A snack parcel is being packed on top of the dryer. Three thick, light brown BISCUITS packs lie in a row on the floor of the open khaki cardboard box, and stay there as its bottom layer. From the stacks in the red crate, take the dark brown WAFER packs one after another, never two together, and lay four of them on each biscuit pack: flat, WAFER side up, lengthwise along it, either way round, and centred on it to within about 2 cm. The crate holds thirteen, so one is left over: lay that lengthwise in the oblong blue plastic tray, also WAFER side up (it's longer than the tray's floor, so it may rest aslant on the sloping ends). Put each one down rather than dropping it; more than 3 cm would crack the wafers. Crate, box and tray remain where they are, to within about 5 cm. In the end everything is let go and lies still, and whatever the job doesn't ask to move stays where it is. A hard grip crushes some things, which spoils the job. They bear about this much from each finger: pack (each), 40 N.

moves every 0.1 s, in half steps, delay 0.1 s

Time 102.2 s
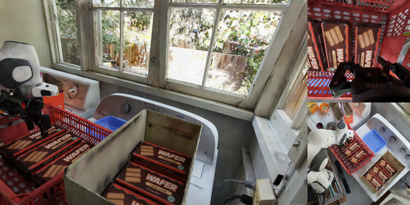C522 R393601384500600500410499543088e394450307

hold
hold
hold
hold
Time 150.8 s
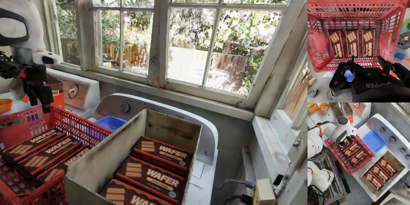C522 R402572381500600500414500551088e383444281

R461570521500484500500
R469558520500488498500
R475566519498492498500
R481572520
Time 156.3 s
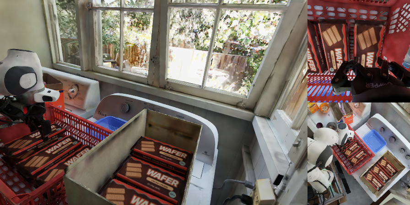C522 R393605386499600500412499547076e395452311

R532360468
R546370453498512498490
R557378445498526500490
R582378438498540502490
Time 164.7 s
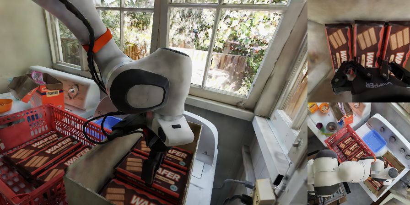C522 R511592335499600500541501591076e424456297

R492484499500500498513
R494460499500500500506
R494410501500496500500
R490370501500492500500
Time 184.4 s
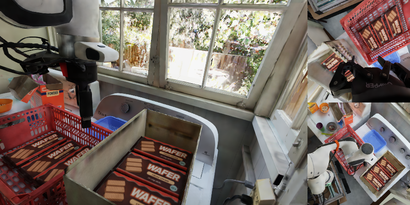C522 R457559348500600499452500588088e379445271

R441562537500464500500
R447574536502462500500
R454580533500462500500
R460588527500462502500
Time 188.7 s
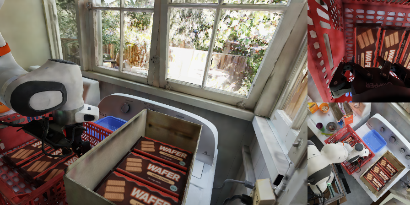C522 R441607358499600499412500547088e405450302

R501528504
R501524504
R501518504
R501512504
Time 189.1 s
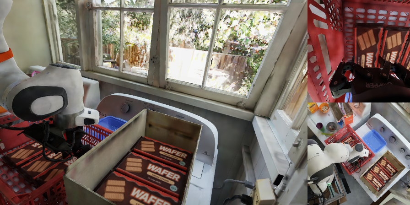C522 R441610358499600499412500547088e407451304

R501510506
R501508506
R501508506
R503508506
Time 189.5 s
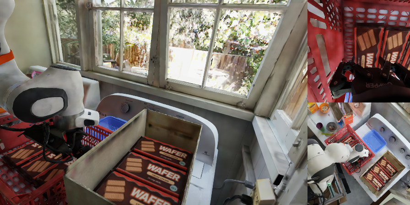C522 R441611358499600499412500547088e408452305

R503508504
R503506504502498498460
R501504504502498498460
R501486504502498498460
R500466502502500498460
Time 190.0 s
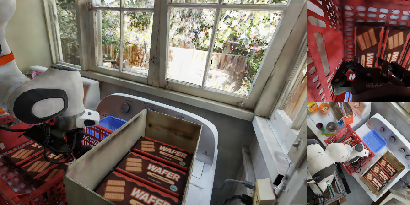C522 R441612358499600499411500546076e408452305

R500426502502500498460
R500388502502500500460
R496350498500506500490
R492326497500512500490
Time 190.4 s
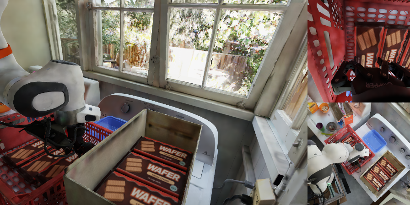C522 R442605359500600499412501547076e404450301

R487360494502510500490
R483368490502522502490
R481376488502536502490
R489372489501546504490
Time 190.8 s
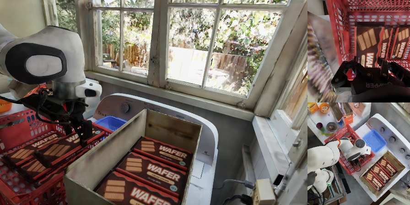C522 R444586360501600499416501554076e392445286

R501364492502552502490
R521364493502554502490
R537368490502556502490
R558384489502556502490
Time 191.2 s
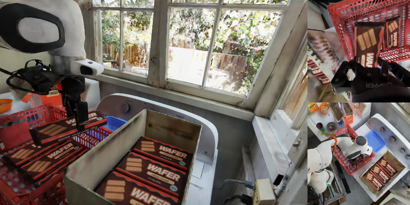C522 R446568359501600499432501573076e385444276

R572398491501556504490
R577420493501552504490
R581438496499548506490
R569456498499540506490
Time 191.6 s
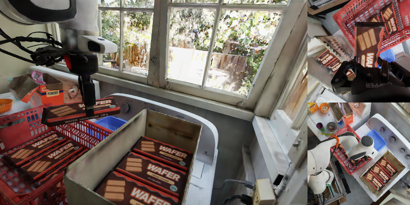C522 R458554358503600501455501589076e382444274

R572470501499538508490
R578478502499538506490
R572482501497534506490
R578484502497536506490
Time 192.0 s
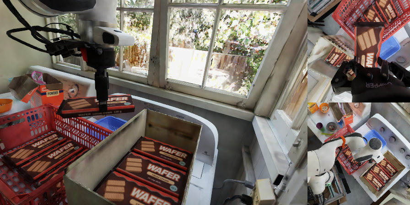C522 R470549357503600501474500596076e386444277

R583486500497538506490
R577488499497534506490
R583492498497534506490
R587496499497536506490
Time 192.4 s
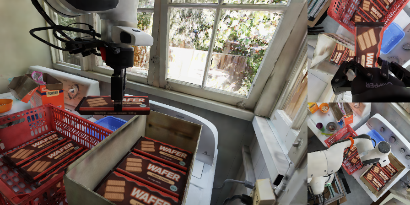C522 R482548357502600501492499600076e393444282

R577496499497534506490
R581498500497536506490
R585498500497536506490
R578498502498534504490
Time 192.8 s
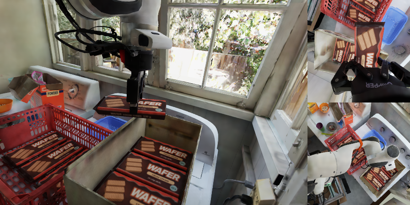C522 R494548356502600501511499599076e400446287

R582502502498534504490
R580504502497532506490
R576506501499530506490
R556504503499522506490
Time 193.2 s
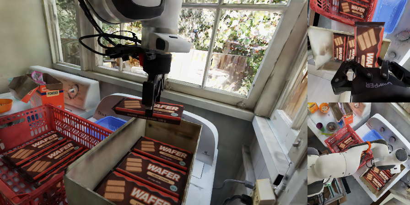C522 R507549355502600500529499596076e408448292

R546508506499516506490
R534508506499510506490
R529508508499508506490
R526508505501506506490
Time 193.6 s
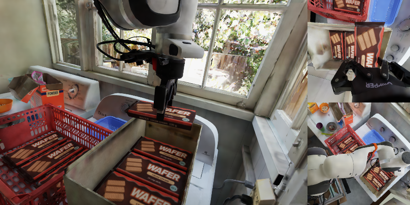C522 R515552355502600500537500593076e414451295

R520506504501504506490
R512508503501502506490
R503508504501502506490
R499510506501500506490
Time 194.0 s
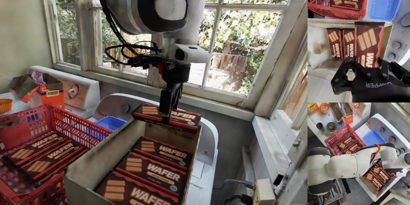C522 R518554355502600499539500592076e418452297

R497512506
R497510506
R497506506
R499500508
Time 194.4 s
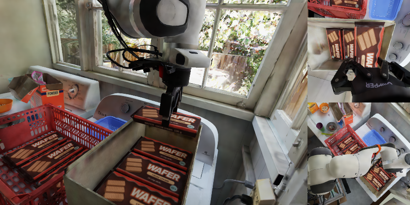C522 R518556355501600498539501592076e419453298

R499496508
R499494508
R499494508
R497496506
R497496506
R495498505
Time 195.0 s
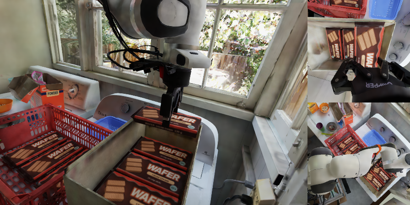C522 R519556355501600498540501592076e419453298

R495498505
R495500505
R496500503
R496500500
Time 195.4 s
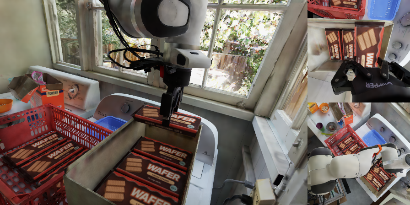C522 R519556356500600500540500592076e419453298

hold
hold
hold
hold
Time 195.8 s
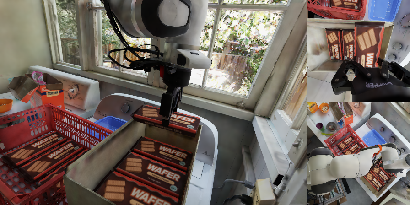C522 R518556355500600500539501592076e420454298

hold
R500512502
R500526504
R501554506
R505580507
R507572507
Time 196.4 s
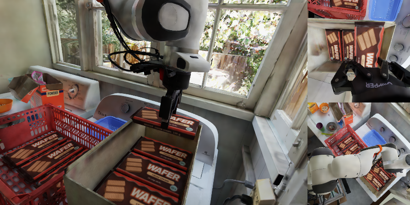C522 R518559356498600499539502592076e421454299

R507580509
R508584513
R506576513
R504578513
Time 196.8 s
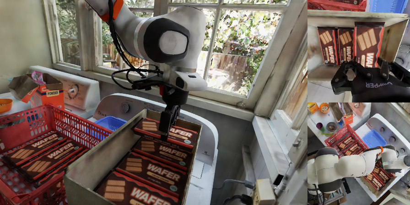C522 R519571357498600499539502592076e425458302

R501580512
R497568508
R494558503
R494540501
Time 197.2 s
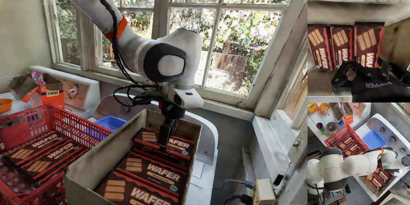C522 R520582358498600499539502592076e429461305

R492526501
R494514501
R492510501
R492510499
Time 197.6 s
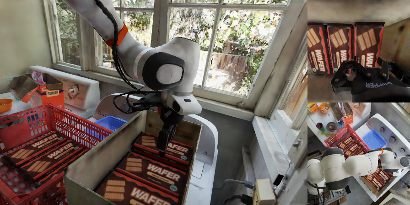C522 R520585358498600499539502592076e431462305

R492510499
R492512499
R492512499
R492510499502502496514
R492508499500502496512
R490486497500502496512
R491460495500500498506
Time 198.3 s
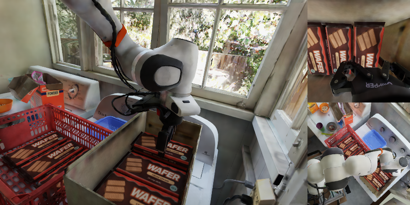C522 R519587358499600500539500592085e430462305

R487414488
R480376479
R452360482
R429358489
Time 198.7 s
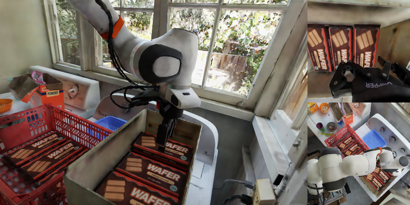C522 R519578359501600501539499592088e426459303

R410386497496492501500
R399414502496486501500
R397436501496480501500
R422458494494484501500
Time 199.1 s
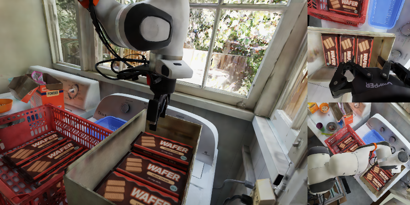C522 R509562361500600502534498594088e416452298

R422466492494478501500
R418470494494474501500
R408470497494468499500
R424472495494474499500
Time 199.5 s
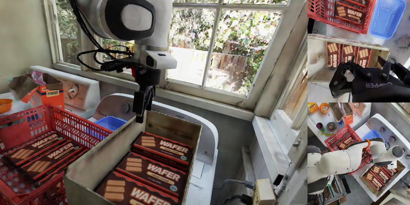C522 R497559363499600502524498597088e409449294

R420474494494472497500
R418476494494470497500
R410480497494466497500
R426480495494474497500
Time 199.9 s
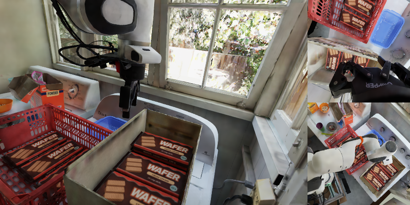C522 R485557366499600502510498599088e402447291

R424482497494472497500
R424484499497470496500
R415486502497466496500
R432486498497474496500
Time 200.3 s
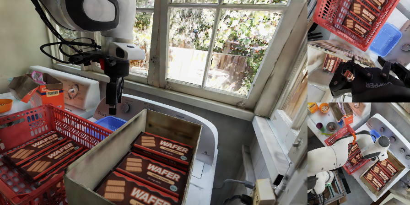C522 R473557368498600501496499600088e397445288

R429488501499474496500
R427490503499470496500
R416492508499468496500
R433492506500474496500
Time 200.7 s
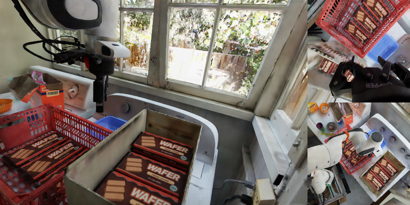C522 R461557370498600500481500598088e392445285

R431492508500474496500
R428494509502472496500
R418498512502468496500
R432496510502474498500
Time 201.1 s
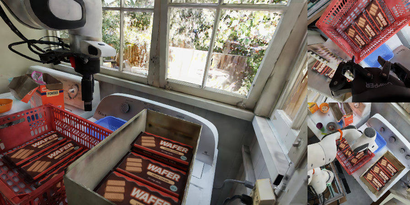C522 R450558372499600499468500595088e388444282

R430498512502474498500
R428500511502472498500
R419504516502468498500
R434502512502474496500
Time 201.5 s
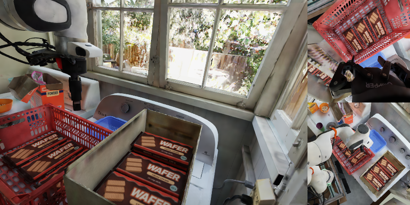C522 R438561374499600499454500589088e386444280

R432506514502474496500
R432510514502472498500
R421516517502468498500
R438510513502474498500
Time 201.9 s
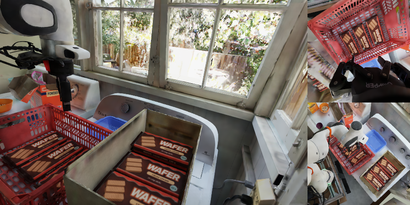C522 R427564377499600499442500582088e384444279

R438516515502474498500
R438524517502472498500
R429532520502468498500
R441526517500474500500
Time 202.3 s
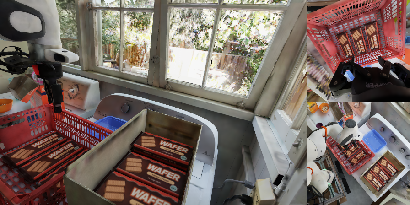C522 R417568378500600500431500573088e383444280

R443536519500472500500
R445544521500470500500
R441556523500468500500
R451546520500474500500
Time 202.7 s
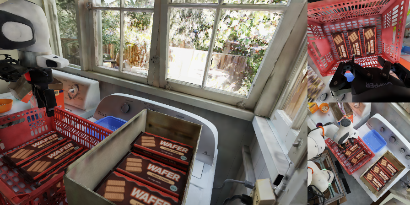C522 R407574380500600500422500562088e384444283

R457554519500478500500
R463560520500478500500
R461572521500478498500
R472558519500482498500
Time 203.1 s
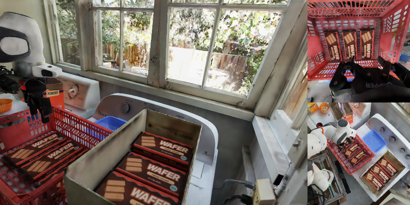C522 R400583381499600500415499553088e386445289

R476566517500488498500
R482572518500494498500
R482578518
R484568516
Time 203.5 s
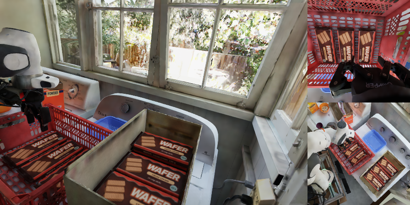C522 R396594382499600500412499547088e390447298

R486562516
R492554517
R498546520
R502540520
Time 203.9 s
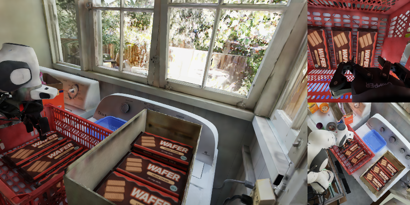C522 R393604381499600500411499546088e394450307

R503532523
R503520523
R505516523
R506514521
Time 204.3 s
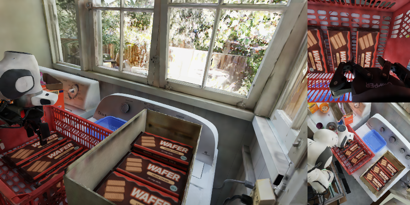C522 R393609381498600500411499546088e397452312

R506514521
R506516519
R506518519
R506514519
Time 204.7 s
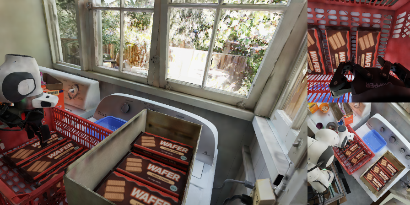C522 R393611382498600500411499546088e398454314

R506508521
R506502521
R506498521
R508498519
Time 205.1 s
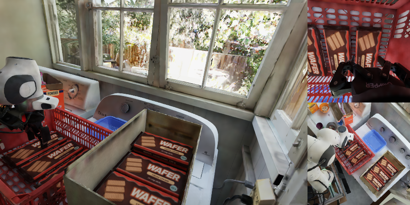C522 R393613382498600500412498547088e398455316

R508498519
R506498515
R503500508
hold
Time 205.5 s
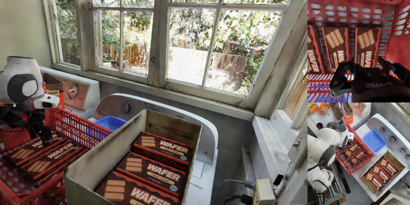C522 R394612384499600501412499547088e398455317

hold
hold
hold
hold
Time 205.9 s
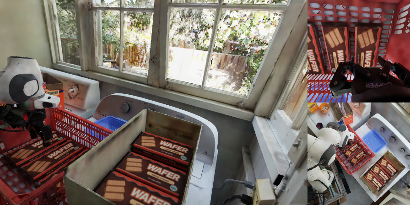C522 R394613384500600500412499548088e398455317

hold
hold
R500504500
R500510502500504500500
R500518502
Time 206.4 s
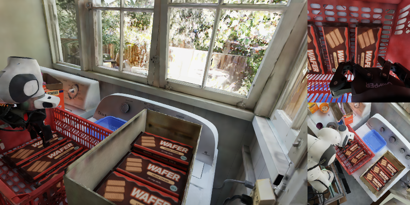C522 R394613384500600500412500548088e398455317

R500524504
R500526504
R497526506
R497520506
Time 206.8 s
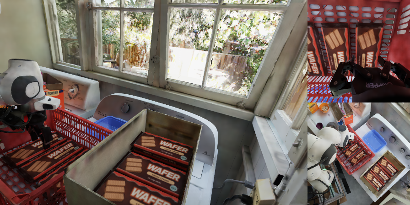C522 R394615383501600498413501549088e398456319

R495516507
R495512507
R497508508
R497508508
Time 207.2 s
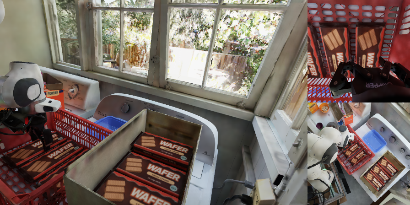C522 R394617383501600498413501549088e399458321

R497506508
R497506506
R495506505
R495506505504500500460
R496504503504500500460
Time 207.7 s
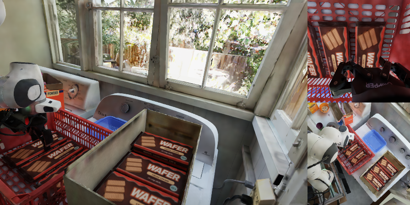C522 R394617384500600499413501549086e399458321

R498484502502500500460
R498460498500500502460
R500418498500500502460
R503378494500500500460
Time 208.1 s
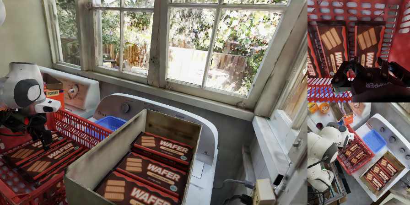C522 R393617385500600500413500550076e398457320

R518342486
R527322475
R524362467
R536366456500498498490
